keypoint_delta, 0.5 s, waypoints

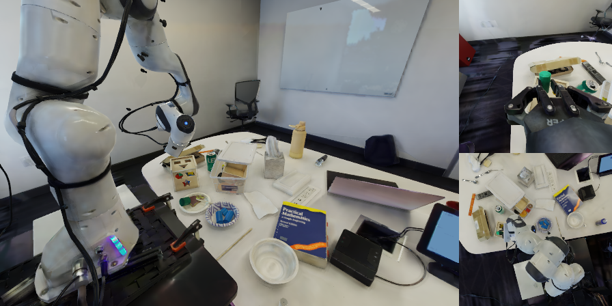R -297 409 891, -39 61 68, 86 -2 51, 29. Camera 631, -1 44 90, 100 2 0

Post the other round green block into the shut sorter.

R475561501553462559507464521
